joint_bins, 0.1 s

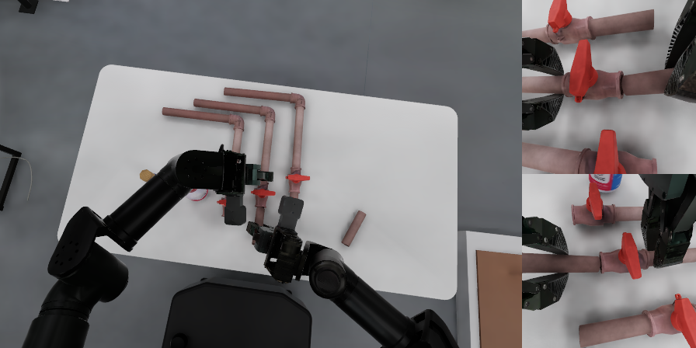R joints -38 -39 62 -107 -120 23 -63, 398 -32 35, 28 29 -92, -8 -94 -32, 25. L joints -63 11 -68 -48 -61 -46 -43, 548 -24 25, 20 -33 -92, -3 94 -34, 26. Camera 358 -42 964, 20 3 -98, 14 -99 0

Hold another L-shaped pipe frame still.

128 127 128 127 131 127 130 0 128 128 128 128 128 128 128 0
